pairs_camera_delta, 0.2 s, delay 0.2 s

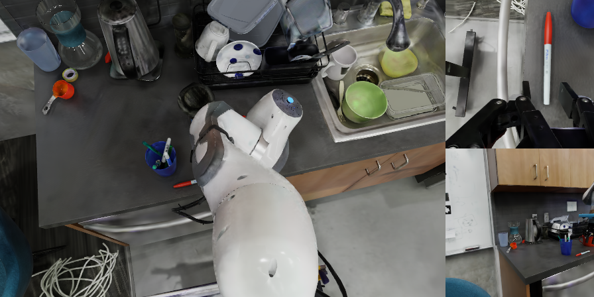R -17 67 890, -41 45 79, -26 -89 38, 38. Camera 932, 1 -36 -93

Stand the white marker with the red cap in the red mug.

position x=-10 y=+3 z=+47 rotation rx=+1.3 ry=-1.2 rz=+1.1 grip=-1
